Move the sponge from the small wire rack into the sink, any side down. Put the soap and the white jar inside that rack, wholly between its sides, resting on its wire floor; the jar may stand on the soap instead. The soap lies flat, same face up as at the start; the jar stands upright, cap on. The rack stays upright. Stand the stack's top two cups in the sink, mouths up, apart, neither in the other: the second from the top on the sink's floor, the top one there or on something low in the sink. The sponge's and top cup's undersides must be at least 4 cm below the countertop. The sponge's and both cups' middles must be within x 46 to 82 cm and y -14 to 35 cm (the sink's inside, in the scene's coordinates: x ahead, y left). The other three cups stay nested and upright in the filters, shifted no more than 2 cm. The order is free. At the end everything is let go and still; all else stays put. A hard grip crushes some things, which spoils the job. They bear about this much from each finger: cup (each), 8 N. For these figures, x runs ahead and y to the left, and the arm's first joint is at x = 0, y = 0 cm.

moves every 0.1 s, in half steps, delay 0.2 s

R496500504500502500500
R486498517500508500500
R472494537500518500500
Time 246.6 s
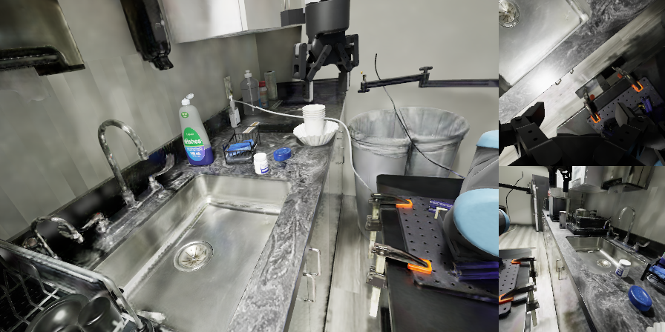C528 R537531373499600499588501547085

R453492563500530500500
R432492590500544500500
R412496618499556499500
R394502645499568499500
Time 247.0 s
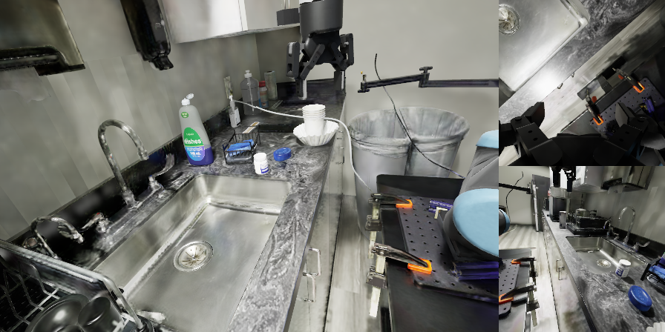C528 R533531378499600499592501539085

R380512671499576499500
R371528692500584497500
R364544711500592497500
R361564722501596499500
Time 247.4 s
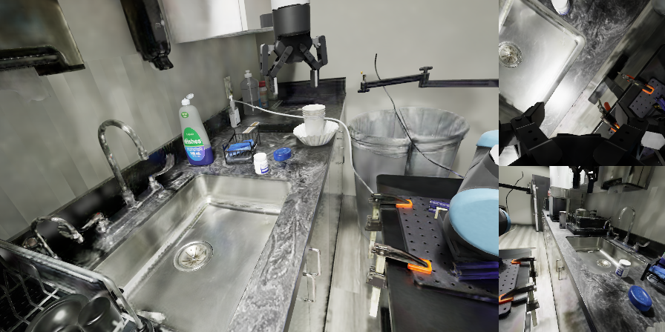C528 R520531396499600499599501511085

R394556674501574499500
R397574679500576500500
R400590685500578500500
R398612702499586499500
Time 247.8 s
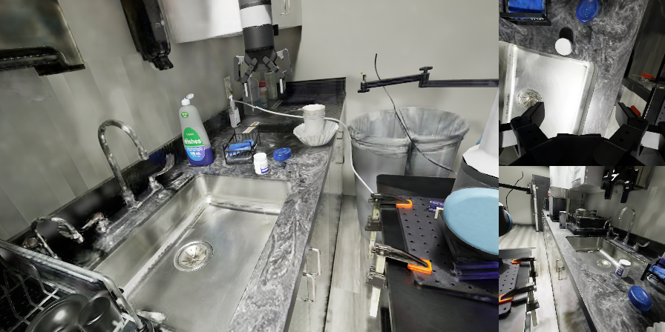C528 R504537420499600500597500476085

R420594662499568499500
R423608665499570499500
R427620663499570499500
R430634669500574500500
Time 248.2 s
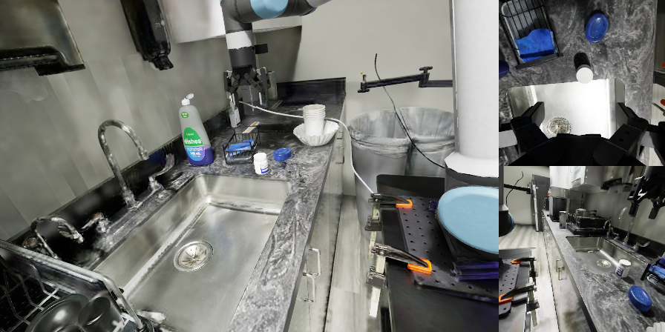C528 R493548441500600499585500447085

R435644666501574499500
R445644653501570499500
R456632633501562499500
R467614608499550499500
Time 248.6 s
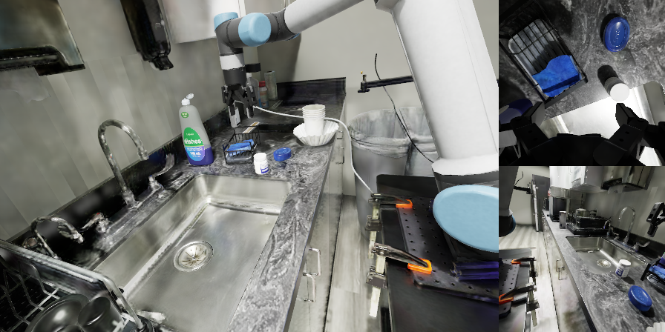C528 R484563461500600500565500424085

R477586578499536499500
R488558550499524499500
R495536528500514500500
R499520516500508500500
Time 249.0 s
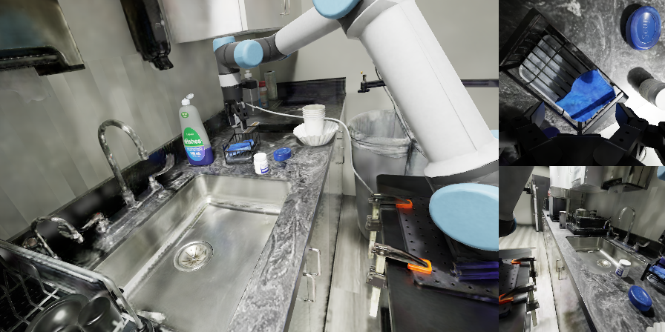C528 R480575473500600500549500413085

R500512508
R501508504
R503506503
R501506501
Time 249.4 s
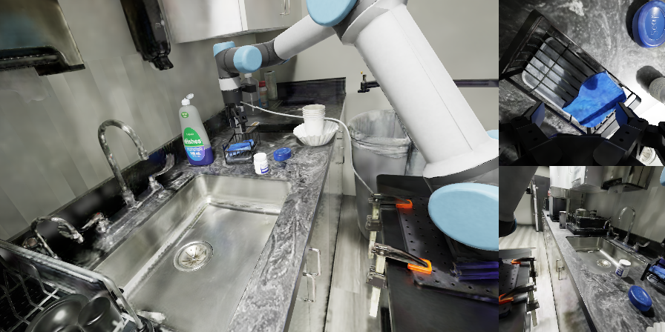C528 R480577475500600500546500411085

R501504501
hold
hold
hold
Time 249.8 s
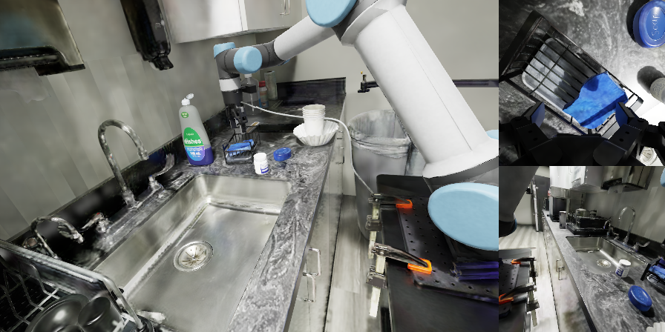C528 R480578475500600500546500411085

hold
hold
R513502498500500500460
R524504498500500500460
R535506498500500500460
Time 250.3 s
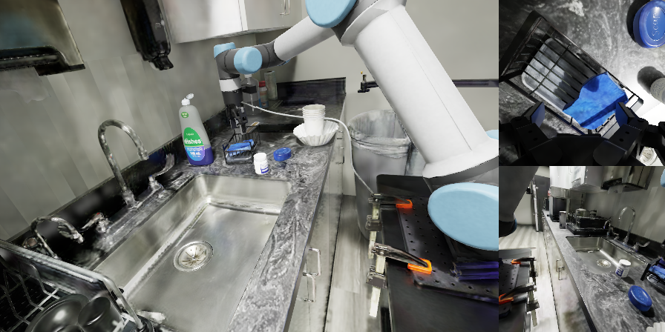C528 R480578475500600500546500411085

R542504497
R544502498500500500460
R547502498500500500470
R547502498500500500484
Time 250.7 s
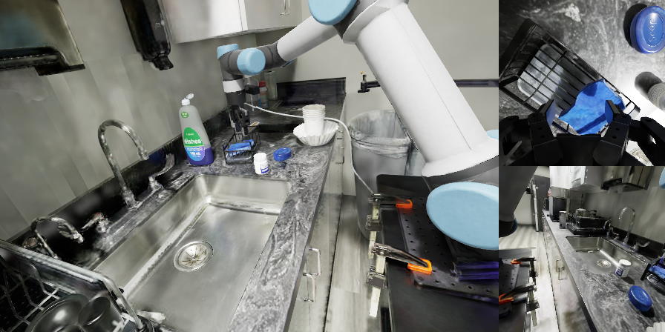C528 R484580475500600499545499411046

R547502498501500501485
R549502498501500501492
R547502498
R535510498
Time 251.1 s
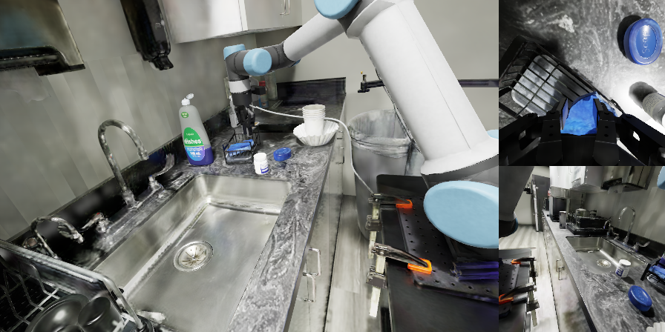C528 R490581475500600499545499411030

R524520498
R513528498
R507536499
R501532499
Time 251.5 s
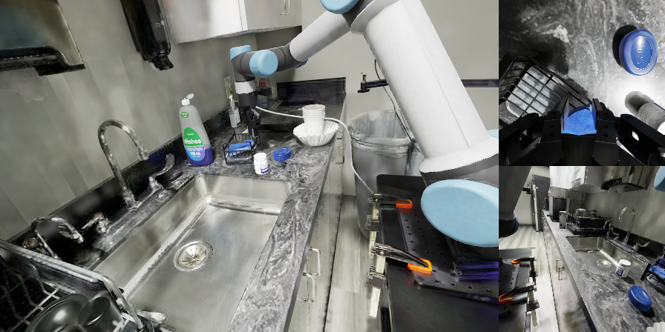C528 R494583475500600499545499411030

R494526500
R489516500
R484510502
R480504503
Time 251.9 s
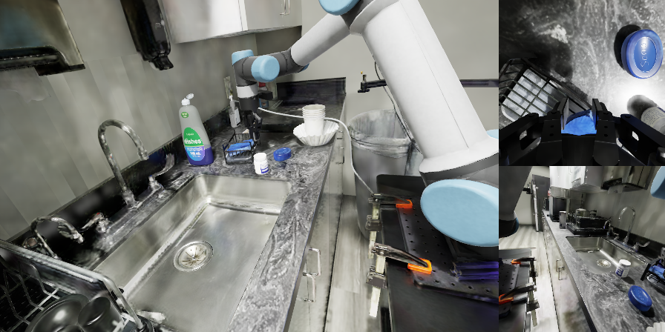C528 R494586475500600500545500411030

R482500510
R486498517
R489496526
R490494533
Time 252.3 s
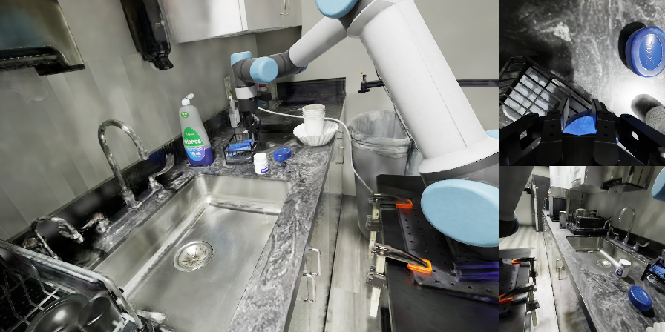C528 R492587476500600500545500411030

R492494537
R492494540
R491496538
R491500538
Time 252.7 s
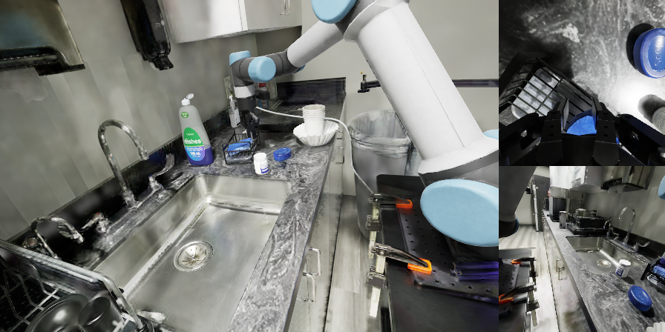C528 R491586480500600500545500411030

R489506537
R489514534
R488520533
R486524531
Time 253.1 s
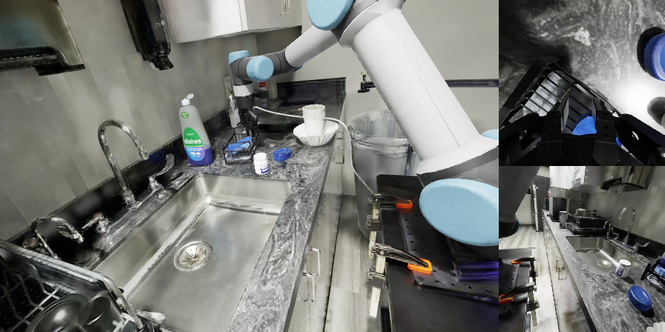C528 R490586485500600500545500411030

R483524531
R483522531
R492512528
R502502524
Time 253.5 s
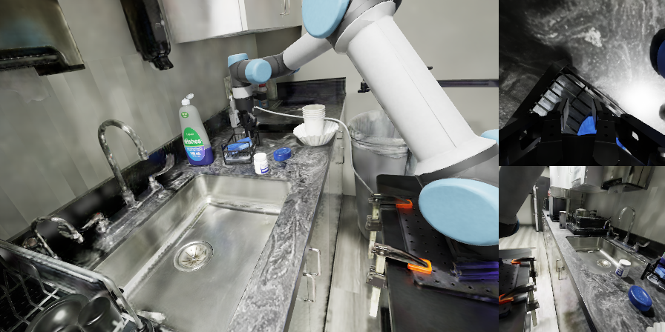C528 R489589489500600500545500411030

R504488516
R506478508
R500478494500500500540
R494480480500500500540
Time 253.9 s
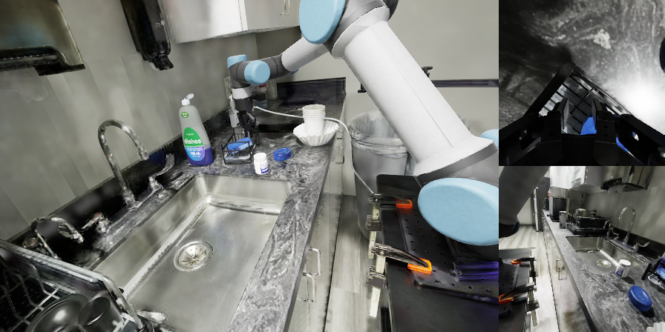C528 R488589491500600500545500411030

R490482470500500500540
R487484465500500500540
R487486462500500500538
R485486463500500500523
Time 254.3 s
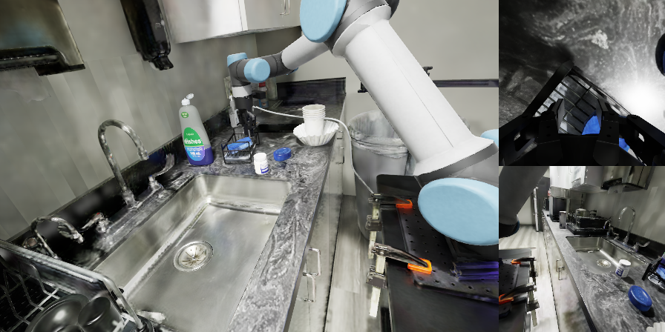C528 R488587490500600500545500411055

R487486468500500500509
R487488470500500500508
R487488470
R488488472
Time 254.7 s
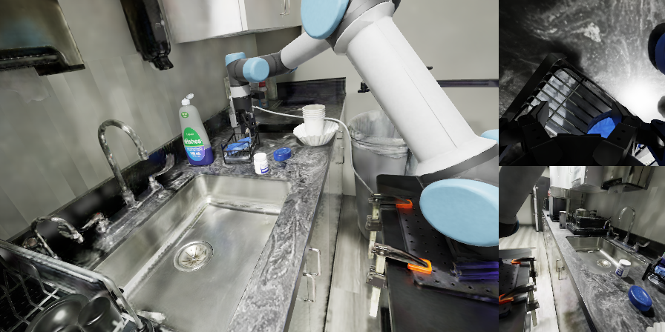C528 R487587486500600499545499411078

R490490473
R490490476
R488490478
R490490479
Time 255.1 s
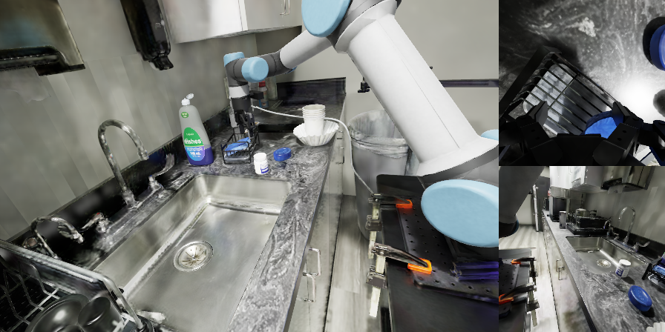C528 R486586483500600499545499411078

R490490482
R490490482
R491490483
R493490485
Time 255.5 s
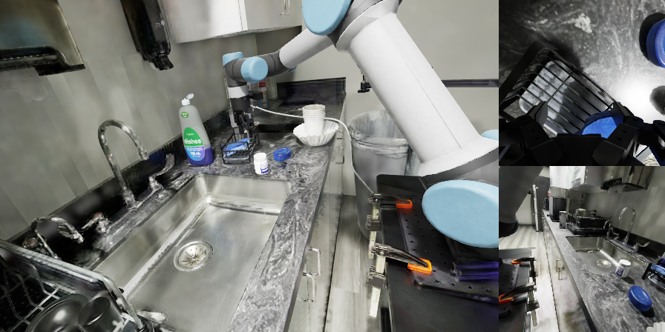C528 R486586482500600499545499411078

R491490486
R491490486
R491490486
R493490487
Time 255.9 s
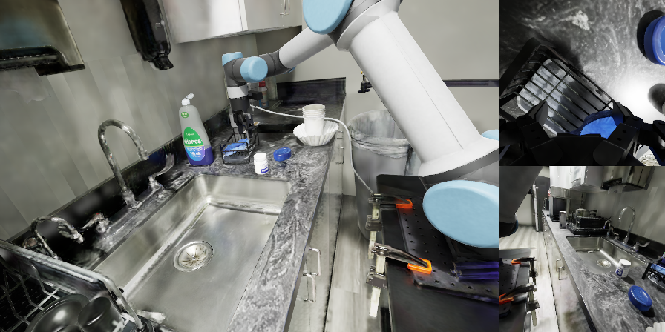C528 R485586480501600499545499411078

R493490487
R493492487
R493492487
R493492487
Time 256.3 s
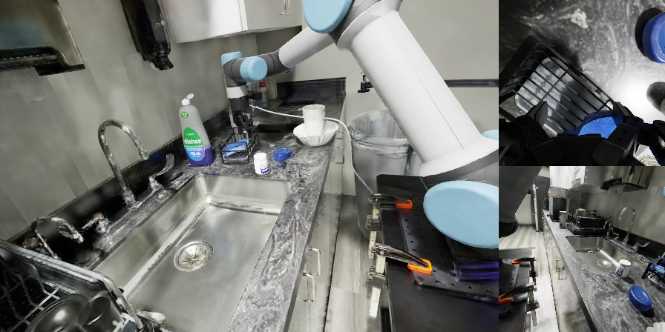C528 R485586480501600499545499411078

R493492487
R493490487
R494490489
R494492492
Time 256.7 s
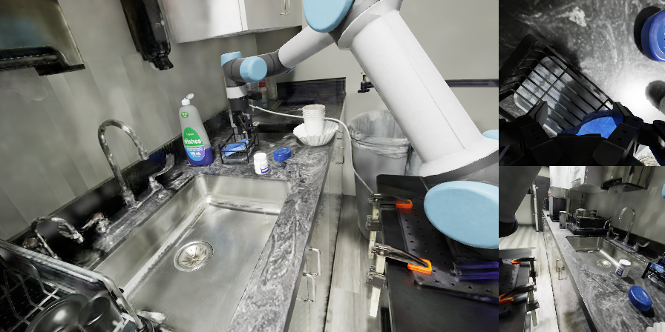C528 R485586479500600499545499411078

R494492492
R496492493
R496492493
R496492496
R496494496
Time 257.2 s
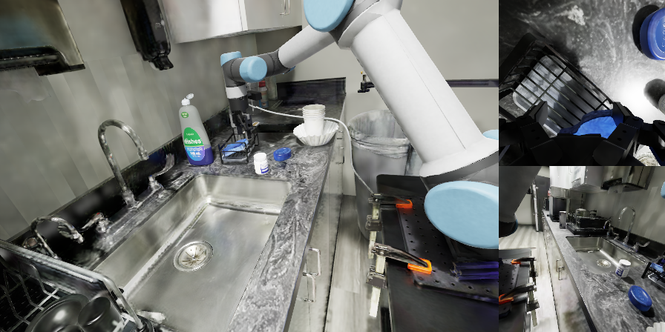C528 R484585478500600499545499411078

R497496497
hold
hold
hold
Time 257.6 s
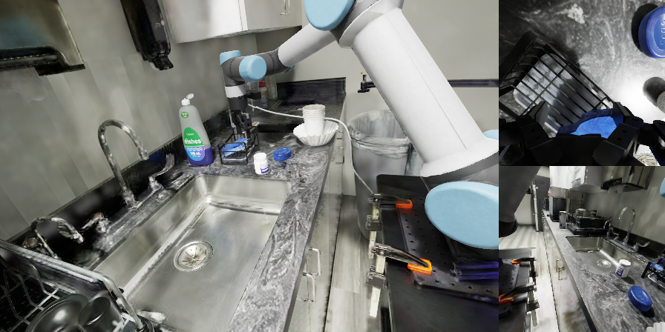C528 R484584477500600499545499411078

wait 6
R497504494500516500500
R493506487500532500500
R488508480500548500500
R484510476500558500500
R480510472500564500500
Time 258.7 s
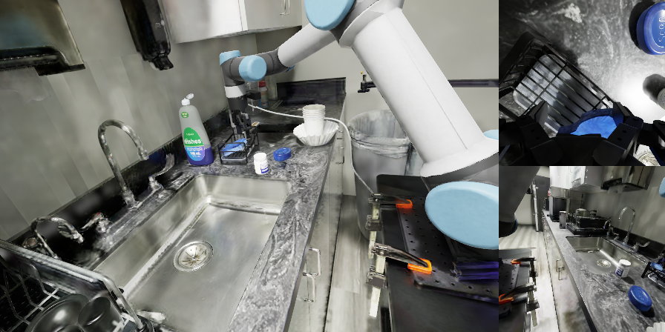C528 R483585477500600499538499407078

R478508471500566500500
R480508469500566500500
R480508469501566501500
R480506469501568501500
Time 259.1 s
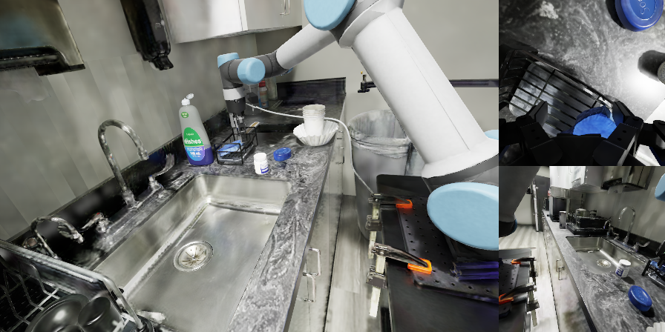C528 R481586474500600499512499401078

R480506469501568501500
R478506468500568500500
R478506468500568500500
R478506468500568500500
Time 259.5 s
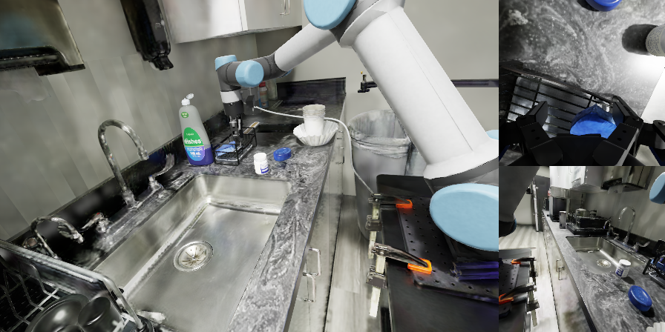C528 R479588470500600500483500401078

R478506468500566500500
R480506469500566500500
R480506469500566500500
R484516476500550500500
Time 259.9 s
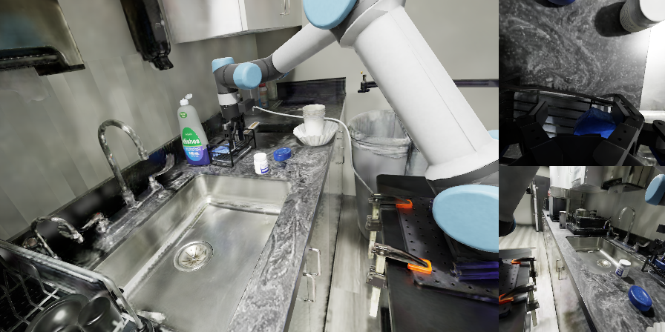C528 R477589466500600500456500410078

R487526482500534500500
R491528489500520500500
R496530493500510500500
R497530494
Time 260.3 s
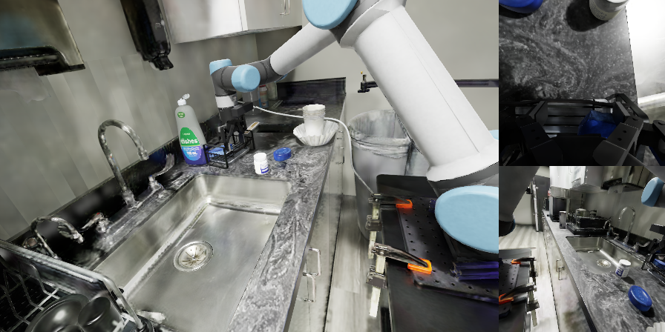C528 R475590464500600500439500421078

R500500500500500500500
hold
hold
hold
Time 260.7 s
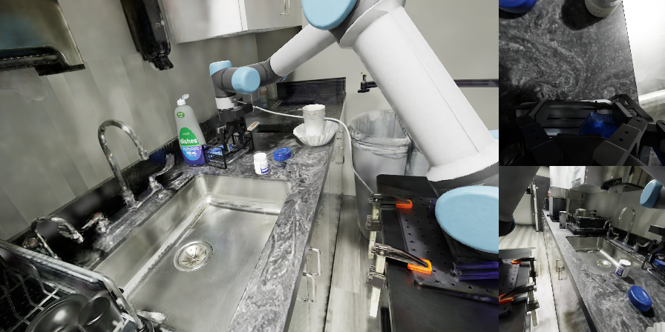C528 R475591464499600500438500421078

R501486501
R501476501
R503464503
R504456504499498499500
R503450506
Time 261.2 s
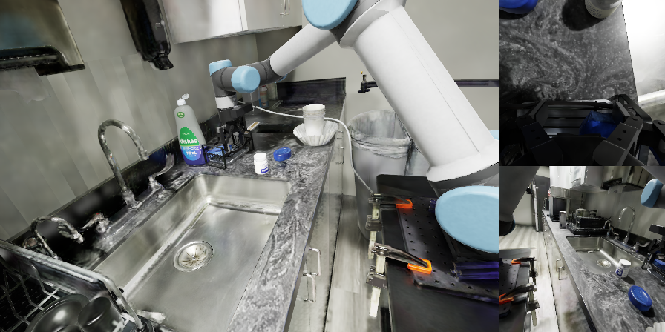C528 R475589464500600500438500421078

R503448506
R501446504
R501450504
R492462500501500501460
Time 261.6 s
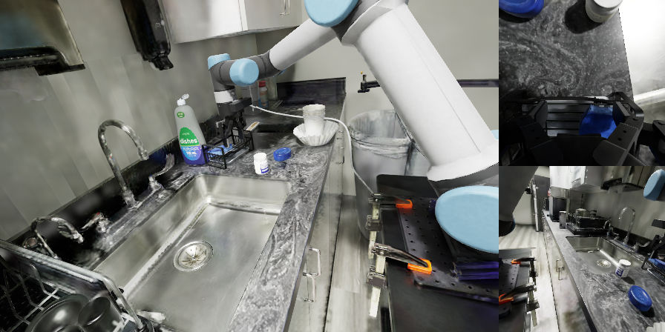C528 R475584464500600499439500421078

R479474496501502501460
R469484492501502501460
R460490486
R455496484500500500469
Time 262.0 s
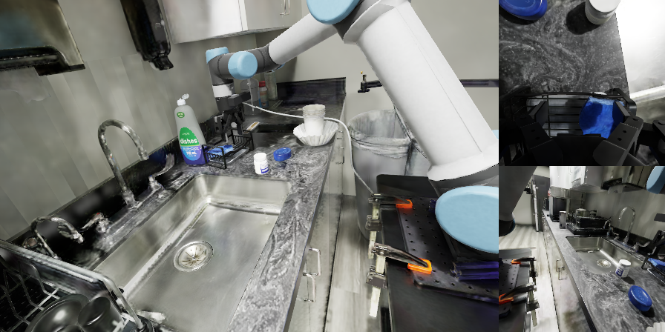C528 R474580464500600499439500421068

R453500482500500500483
R455502481
R460504483
R464504485
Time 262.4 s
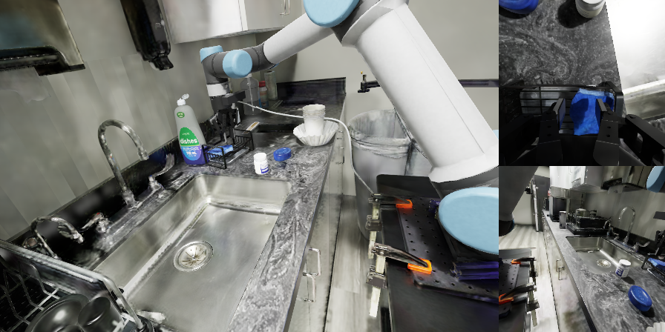C528 R469578462500600500439500421037

R466504486
R467504488
R470506488
R472506489
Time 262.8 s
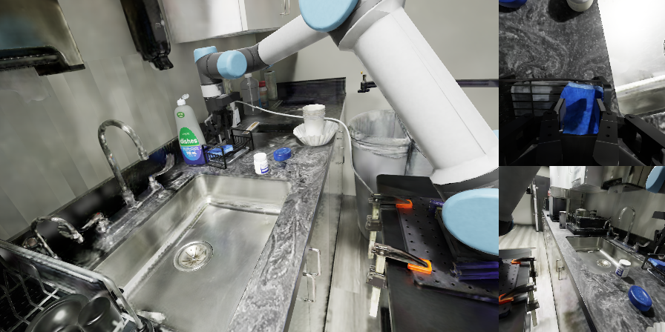C528 R465578461500600500439500421037

R474506489
R476506490
R479506490
R480506492
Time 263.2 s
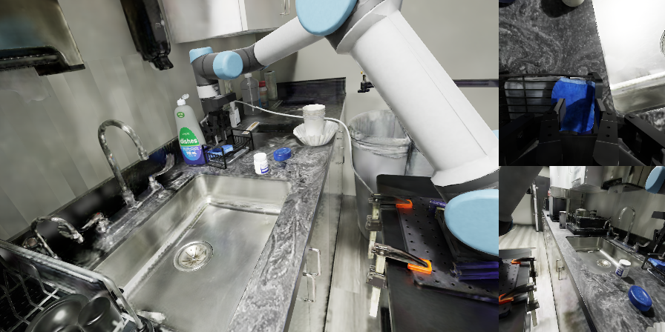C528 R462578460500600500439500421037

R482506490
R483506492
R484506493
R486506495
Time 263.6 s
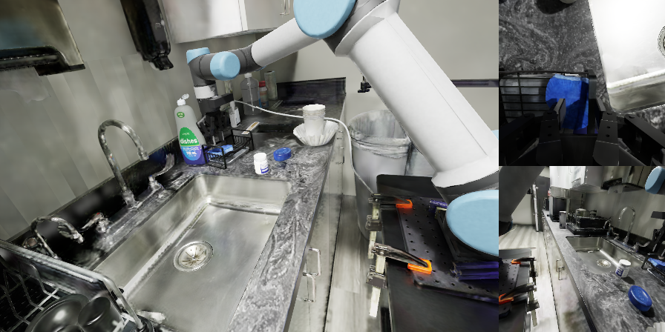C528 R459578459500600500439500421037

R487506493
R489506494
R489506494
R490506496
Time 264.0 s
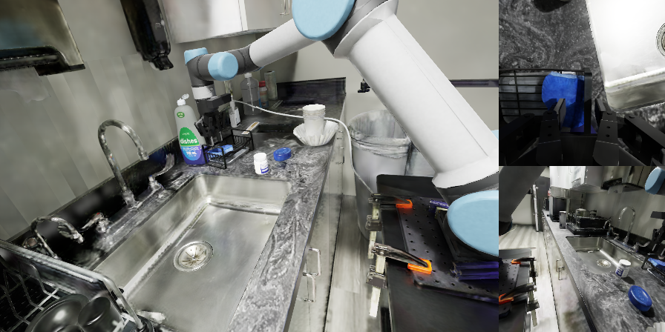C528 R458578458500600500439500421037

R490506496
R490506496
R490506496
R490506496
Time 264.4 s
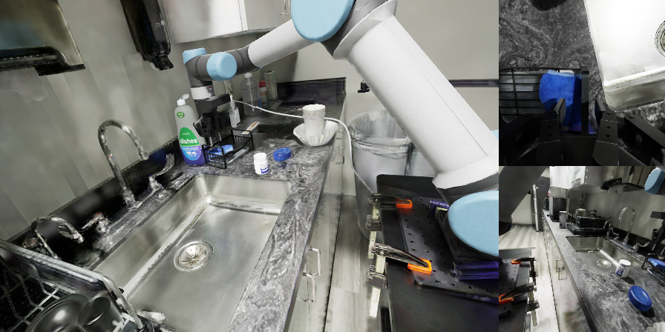C528 R457578458500600500439500421037

R490506493
R490506493
R490506493
R493506496
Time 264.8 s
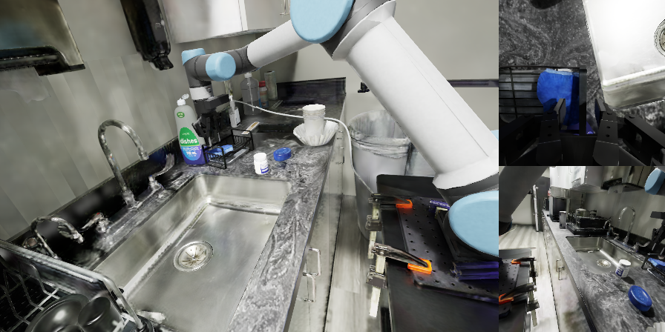C528 R456578458500600500439500421037

R494506497
R496506499
R497506497
R497506497
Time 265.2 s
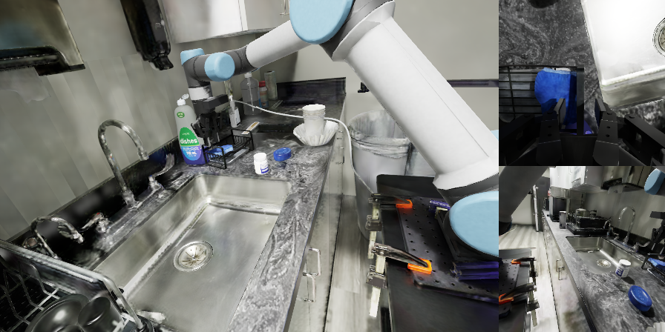C528 R455579457500600500439500421037

R499504499
hold
hold
hold
hold
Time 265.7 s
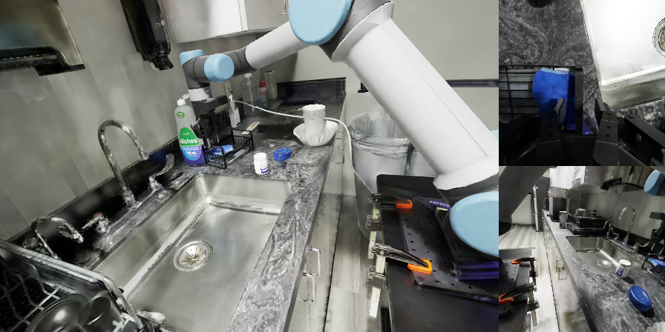C528 R455579457500600500439500421037

hold
R500500500
R500504500
R500506500
R500508500
R500508500
R500510500
R501510501
R501510501
R501512501
R501512501
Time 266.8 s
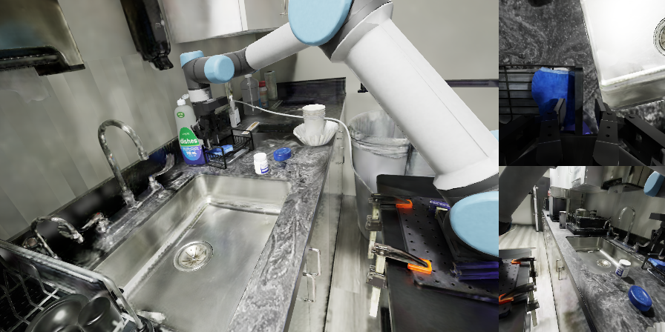C528 R455580457500600500439500421037

R503512500
R503512500
R503510500500500500464
R501508501500500500464
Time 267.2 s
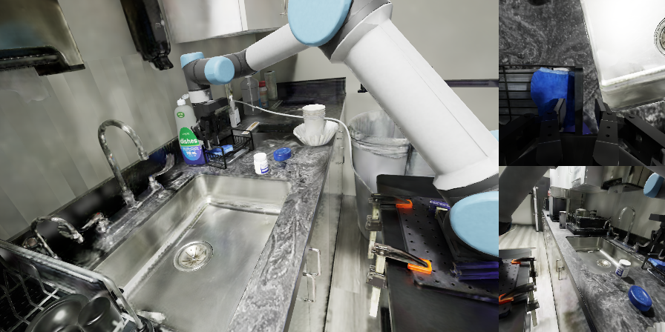C528 R455581457500600500439500421037

R501506501500500500464
R501504501
R501504501500500500474
R500504500500500500488
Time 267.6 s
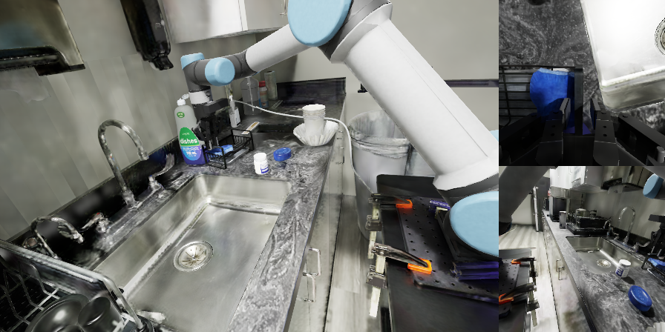C528 R455582457500600500439500421012

R500504500500500500490
R501504499499500499490
R503504500499502499490
R503504500
R503504500
R501504499
hold
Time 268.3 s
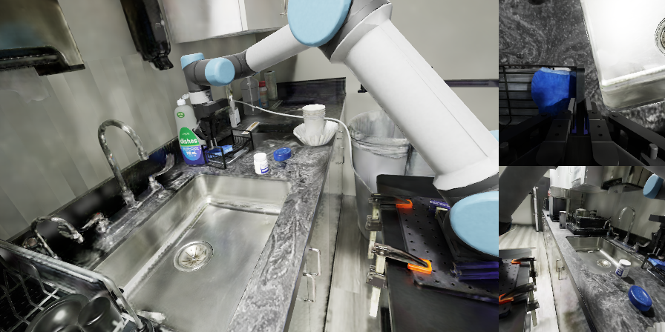C528 R455582457500600500439500421011

hold
hold
R503504500
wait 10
R514504500500492500490
R527504501500486500490
R537502502500480500490
R537502502499482499490
R500500500500500500490
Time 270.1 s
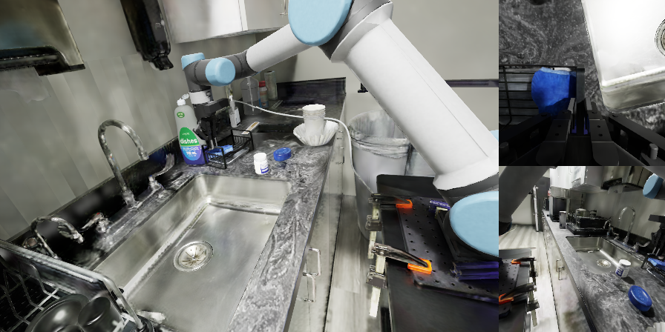C528 R456582457499600500441500419011

R500500500500500500490
R497500500
hold
hold
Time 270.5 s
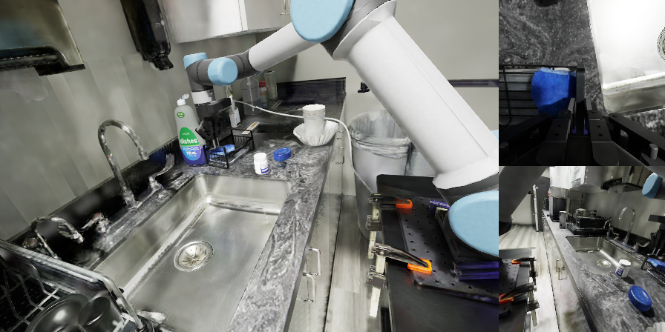C528 R457582457499600500443500418011

hold
R499496499
R499492499
R499488499
R499486499
R510486501500494500490
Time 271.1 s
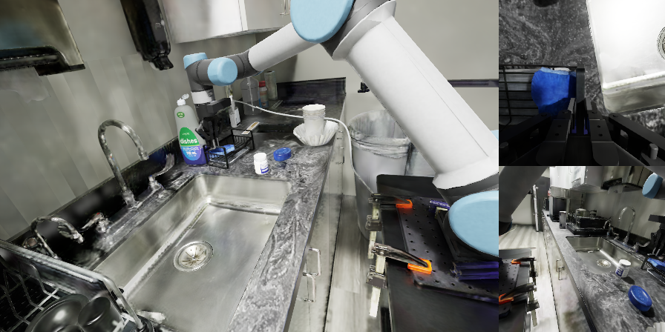C528 R457582457500600500442500418011

R521488501500488500490
R533488504500482500490
R530488504500484500490
R535488507501482501490
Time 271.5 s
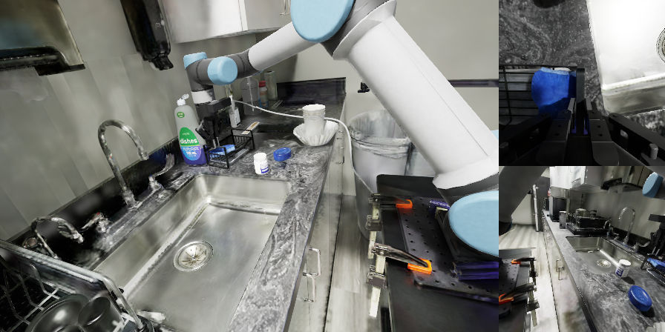C528 R458581457500600499445499417011

R538488507501480501490
R544488507501478501490
R535488507501482501490
R538486507501482501490
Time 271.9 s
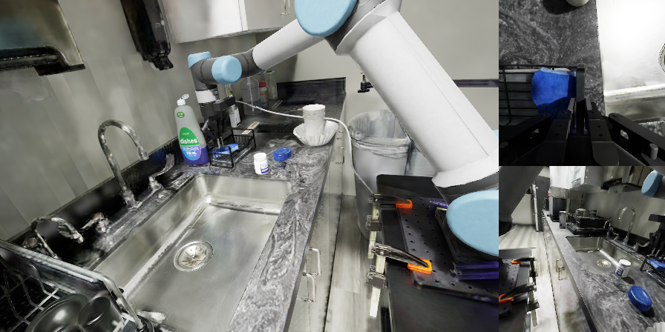C528 R462582457500600499452499413011

R537486508501482501490
R538486507501482501490
R537486508501482501490
R535488507501482501490
